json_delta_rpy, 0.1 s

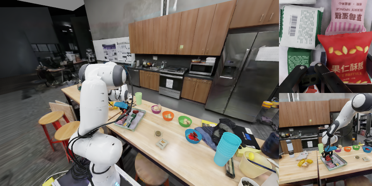R 486 254 49, -3 1 -100, -14 99 2, 61. Camera -127 -335 701, 75 49 -44, 52 -85 -5

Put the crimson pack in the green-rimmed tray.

{"arm": {"position": {"x": -0.2, "y": 0.0, "z": -3.2}, "grip": 0.30}}
